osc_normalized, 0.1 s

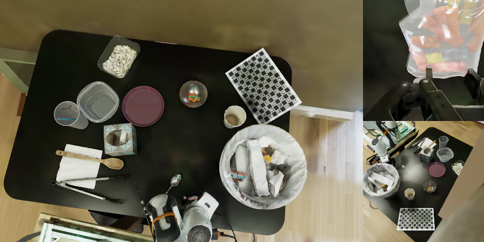R 279 -288 25, 24 6 -97, -25 97 0, 43. Camera 340 -230 1188, 21 5 -98, 20 -98 0

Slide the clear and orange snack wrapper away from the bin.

[-0.002, 0.001, 0.002, -0.004, 0.001, -0.001, 0.01]
